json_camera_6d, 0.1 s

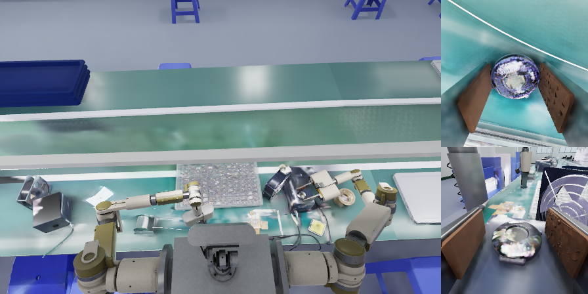R 423 245 1331, -93 37 -1, -32 -79 52, 57. L -106 401 1355, 0 54 84, -93 32 -20, 44. Camera 1372, 0 -54 -84
{"right": {"position": [0.423, 0.245, 1.331], "rotation": [-0.187, -0.486, -0.854, -0.324, -0.790, 0.521], "gripper": 0.057}, "left": {"position": [-0.106, 0.401, 1.355], "rotation": [0.376, 0.776, -0.506, -0.927, 0.317, -0.202], "gripper": 0.044}}

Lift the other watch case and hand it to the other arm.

{"right": {"position": [0.423, 0.239, 1.318], "rotation": [-0.186, -0.486, -0.854, -0.322, -0.791, 0.520], "gripper": 0.058}, "left": {"position": [-0.106, 0.392, 1.343], "rotation": [0.375, 0.776, -0.506, -0.927, 0.317, -0.202], "gripper": 0.040}}
